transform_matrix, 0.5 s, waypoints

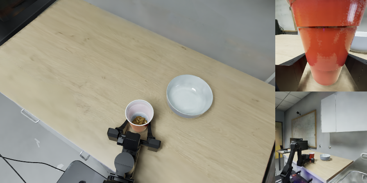R 419 122 42, 96 28 -2, 28 -96 0, 70. Camera 179 -15 756, 42 25 -87, 51 -86 0
matrix: 0.020 0.278 0.960 0.419 0.005 -0.961 0.278 0.122 1.000 -0.001 -0.021 0.042; gripper: 0.070

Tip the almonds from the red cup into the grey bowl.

matrix: 0.033 0.279 0.960 0.421 -0.046 -0.959 0.280 0.123 0.998 -0.053 -0.019 0.060; gripper: 0.069
